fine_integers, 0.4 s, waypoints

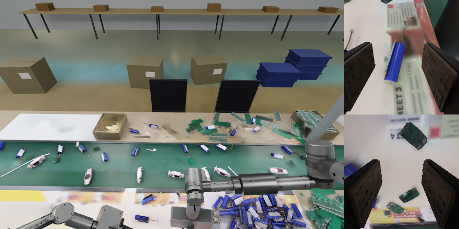R 288 -72 82, 0 0 -100, 8 100 0, 38. L 254 162 71, -10 -76 -65, -99 13 0, 45. Base. Camera 83 0 890, 76 -1 -66, -1 -100 0
28771,-7172,8245,1334,31354,-6,3790,25384,16209,7116,15763,-17997,7310,4454,0,0,0

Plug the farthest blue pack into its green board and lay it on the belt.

28772,-7105,8022,-9103,30022,-34,3803,25777,15160,6312,14776,-18675,6884,4308,2,1,1
